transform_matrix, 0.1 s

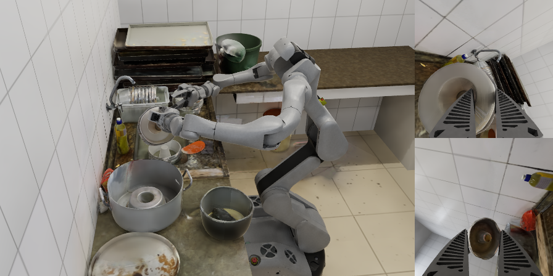R 529 -164 286, 66 73 17, 28 -3 -96, 69. L 585 66 356, 29 -89 -34, -34 -43 83, 45. Camera 517 1574 1254, -8 -82 -56, -100 10 0
right matrix: 0.697 0.285 0.658 0.529 -0.679 -0.033 0.733 -0.164 0.230 -0.958 0.171 0.286; gripper: 0.069
left matrix: 0.892 -0.344 0.292 0.585 0.126 -0.432 -0.893 0.066 0.434 0.834 -0.342 0.356; gripper: 0.045

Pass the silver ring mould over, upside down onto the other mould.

right matrix: 0.701 0.277 0.657 0.520 -0.676 -0.037 0.736 -0.173 0.229 -0.960 0.161 0.281; gripper: 0.070
left matrix: 0.881 -0.374 0.289 0.590 0.070 -0.502 -0.862 0.081 0.468 0.780 -0.416 0.356; gripper: 0.020
